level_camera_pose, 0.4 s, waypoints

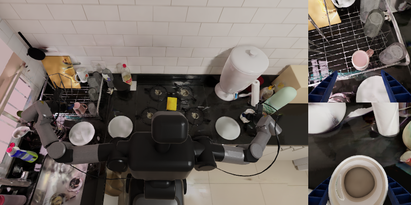R 761 1198 549, 11 78 62, 98 0 -18, 83. L -577 1037 546, 13 81 57, 98 0 -22, 80. Camera 1271, 1 88 48, 100 -2 0
R690799387511578562598500482083 L356759387513581557598500478080

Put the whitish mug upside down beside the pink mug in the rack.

R686779387510576564599500483057 L356759387513581558597500478080
